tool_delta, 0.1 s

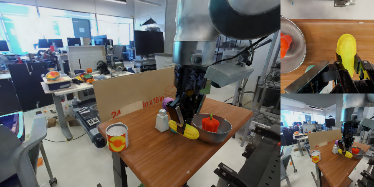R 116 215 317, -1 100 -2, -77 -2 -64, 24. Camera 293, 0 34 94, 100 1 0

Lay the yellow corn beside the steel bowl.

R496503532502499508476
